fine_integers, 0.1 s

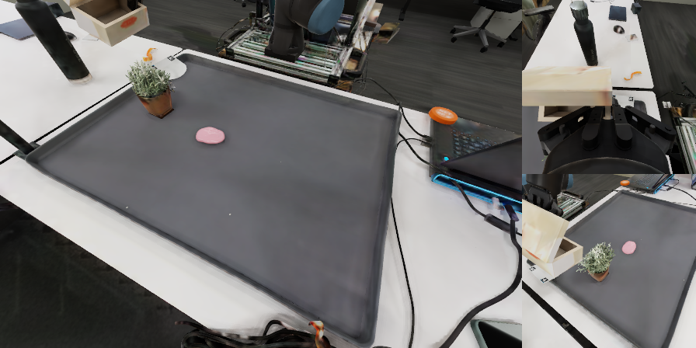R 452 -265 230, -2 -59 -81, -100 -2 4, 10. Camera 921 311 408, -55 -24 -80, -43 90 3
45197,-26471,23007,18826,-18149,5657,1015

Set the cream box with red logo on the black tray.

43896,-17411,29336,18508,-16964,7521,0
